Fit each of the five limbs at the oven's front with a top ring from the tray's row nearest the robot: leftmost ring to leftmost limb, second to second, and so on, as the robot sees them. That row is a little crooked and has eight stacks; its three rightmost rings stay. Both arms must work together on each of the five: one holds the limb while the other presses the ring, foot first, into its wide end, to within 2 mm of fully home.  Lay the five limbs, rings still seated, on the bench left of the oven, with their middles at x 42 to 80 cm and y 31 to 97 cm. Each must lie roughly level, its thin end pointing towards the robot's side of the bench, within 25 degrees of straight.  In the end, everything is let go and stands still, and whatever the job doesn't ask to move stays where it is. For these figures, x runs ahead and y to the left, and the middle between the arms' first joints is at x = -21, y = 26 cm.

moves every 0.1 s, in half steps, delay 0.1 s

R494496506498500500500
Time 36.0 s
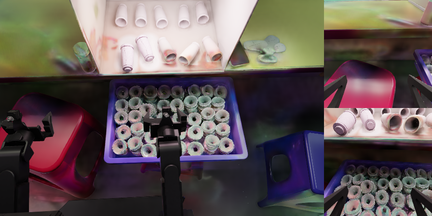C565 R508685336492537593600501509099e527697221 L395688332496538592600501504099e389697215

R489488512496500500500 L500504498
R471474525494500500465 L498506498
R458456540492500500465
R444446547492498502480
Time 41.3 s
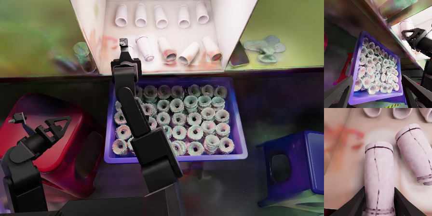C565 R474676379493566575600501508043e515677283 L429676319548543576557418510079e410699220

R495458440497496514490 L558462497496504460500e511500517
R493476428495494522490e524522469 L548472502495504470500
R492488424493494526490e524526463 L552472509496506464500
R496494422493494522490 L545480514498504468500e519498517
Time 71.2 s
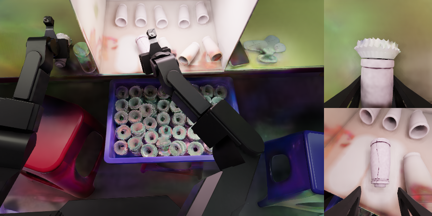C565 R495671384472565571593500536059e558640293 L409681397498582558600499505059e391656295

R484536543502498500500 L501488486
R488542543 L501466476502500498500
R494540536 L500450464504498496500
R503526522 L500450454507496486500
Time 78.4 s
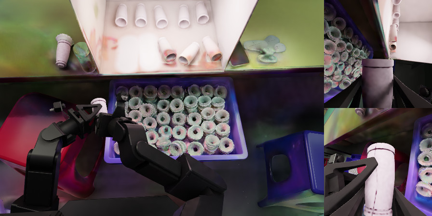C565 R456675322437561548575564517043e545677272 L455676332566528569521404519046e402697236

L502506502498500500460
L502506502
L502504500
hold
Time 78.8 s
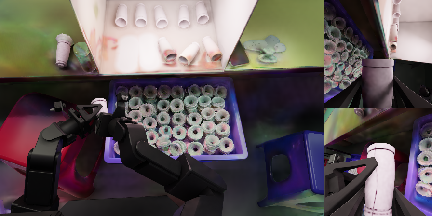C565 R456676322437561548575564517043e545677271 L455676332566528569521404519046e402697236

hold
R500500500500498500514
R500500500502498500514
R500500500500500500513
R498498498500500500505
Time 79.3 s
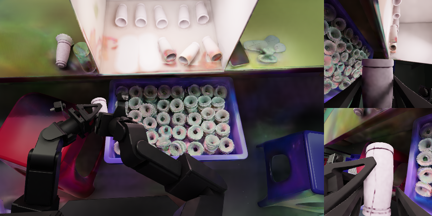C565 R457676322438562548575564517054e545676271 L454676332566528570521404519046e402697236

R496496500
R496494498
R496496498
R502490492
R509486488
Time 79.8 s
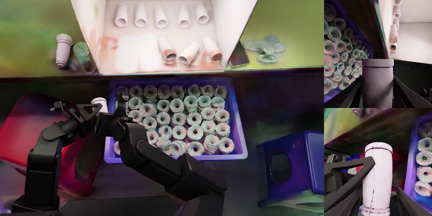C565 R457676322438562548576564516054e545676271 L455676332566528569520404520046e402697236

R527476479500498498500 L498502500504500502490
R547468474498498494500 L496504500508502504490e468498500
R569486485491500486500 L490508500519504513490e448496495
R576504500487500479500 L480512499529506521490
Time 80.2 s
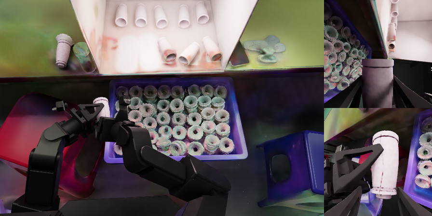C565 R461672315437565542576563517055e550673272 L457675332568524569522403511046e400697236

R572532511483500477470 L474522499529502523490
R565552515479500475470 L480526495529504523490
R559570523477502473483 L478528495529506523490
R555576529477502473500 L474526497531506524490
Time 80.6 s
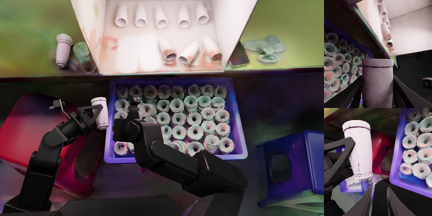C565 R471679315445578530583554513023e558666274 L454676333567516572536408486046e390696234

R553578529477504473500 L476526497531506524490
R553580529477504471500 L478528495529506523490
R549580528475502471500 L478526495529506523490
R547580530477502473500 L478526495531506524490
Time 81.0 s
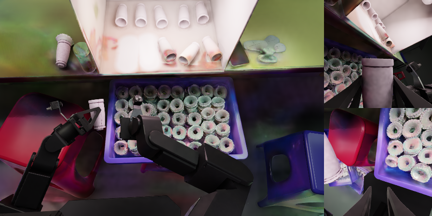C565 R476693316457589515590542510024e559662277 L451678332569507572548420463046e381694233

R547580528477504473500 L478524497531506524490
R545582522475504471500 L478524499531506524490
R539580524477504473500 L476518501533506524490
R529578523477502473500 L476518501531506524490
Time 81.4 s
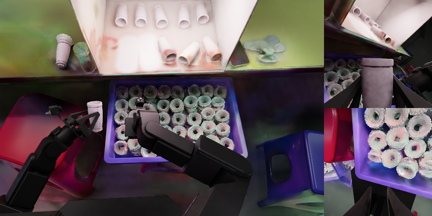C565 R481707319473596500596527507024e556658282 L449682331571501570556440444046e373691233

R527580519477502473500e468478543 L476510505533506524490
R529578519479502473500e464476544 L478506505533506522490
R531546522489504479500 L482504505519504513490
R525542515491506486500 L484504505517504513490
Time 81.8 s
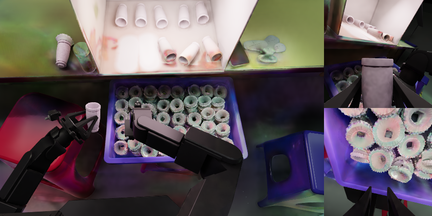C565 R483720320487598486599514507024e550657288 L447684331574497568561459432046e368688235

R522546509491504488500 L486500503525504515490e484490509
R520546509491506488500 L482500505521504515490e484490509
R520534507494506490500e487486517 L476502505525504517490
R520528507496506492500e495484514 L474500507535504520490
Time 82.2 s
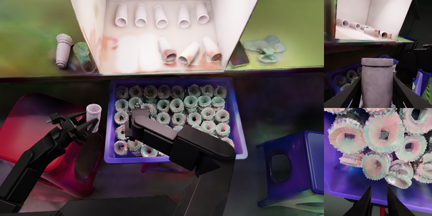C565 R482728318490597480599512507024e546657290 L447685330577492563561478424046e366687236

R523512515500504492500 L469502511535506522490
R521504519502506496500 L476506507533506522490
R517500517502506496500 L478506503533506522490
R519500515502506496500 L478506501533508522490
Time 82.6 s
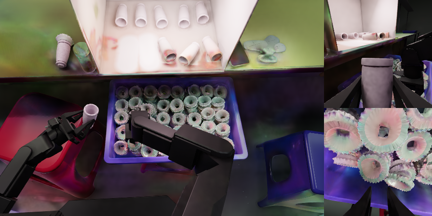C565 R483730318492598479599510508024e545656292 L444687331580488558559507420046e362684239

R519500515502506496500e504482510 L478504503533508522490
R519500515502506496500e503480512 L476504505535506522490
R519498515502502494500 L480504503529506519490
R516502507 L480504503523506517490
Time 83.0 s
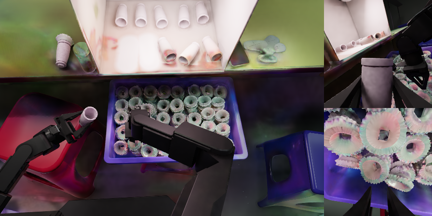C565 R483729320492598481599509507024e545654293 L441689330585486551552534422046e359681242

R510504500 L484498503515504511490
R508504498 L486494505504502504490
R506502498 L490494504
L490494504
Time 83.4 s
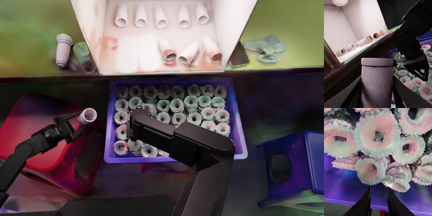C565 R485729320494598481600508506024e545654293 L441689330586487549550541423046e358680243

L490494504
L490494502
L492496502
L496496502
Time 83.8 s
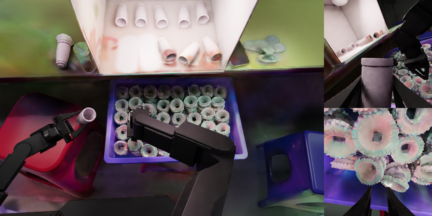C565 R485729320493598481600508506024e545654293 L439689331586488549549541424046e357679243

L500496500
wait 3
R498504502
R496510502
R492524502
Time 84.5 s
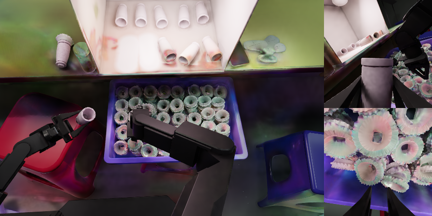C565 R485730320494598481600508505024e545654293 L439689331586488549549542424046e357679243

R488534499
R484538491
R483538483
R487542477
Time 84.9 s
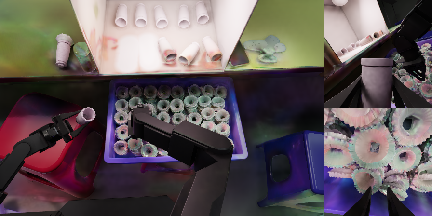C565 R485734323494598483600507505024e543655293 L439689331586488549549542424046e357679243

R489540479
R489532481
R487526481
R489518483498500502492
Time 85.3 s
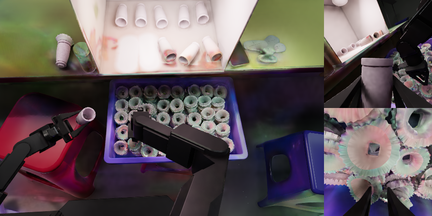C565 R485738322494598483600507505024e542657292 L439689331586488549549542424046e357679243

R489518483498500502492
R491518482496500502495
R497516482
R497518482
